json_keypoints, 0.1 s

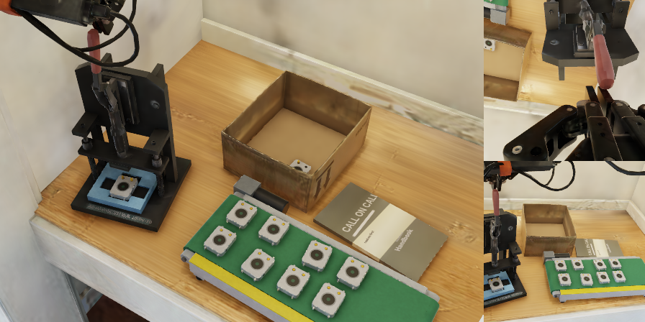R 627 232 382, 33 8 -94, -29 96 -3, 8. Camera 149 -369 899, 54 40 -74, 59 -81 0
{"arm": {"points": [587.6, 223.2, 495.2, 631.3, 218.8, 382.7, 623.1, 245.5, 381.9]}}

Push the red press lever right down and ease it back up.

{"arm": {"points": [527.9, 206.6, 462.5, 567.2, 204.5, 348.3, 558.0, 231.8, 348.2]}}
